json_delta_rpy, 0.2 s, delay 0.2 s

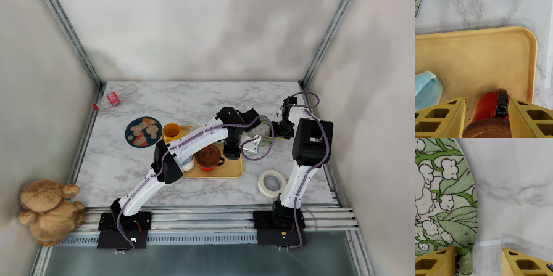R 382 -360 13, 14 2 -99, -16 -99 -4, 36. L 244 -127 132, 8 -12 -99, -99 13 -9, 34. Camera -189 -13 951, 52 -1 -85, -1 -100 0

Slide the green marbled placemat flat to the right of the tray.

{"right": {"position": {"x": 1.1, "y": 0.8, "z": 25.8}, "rotation": {"roll": 0.0, "pitch": -0.3, "yaw": -0.3}}}
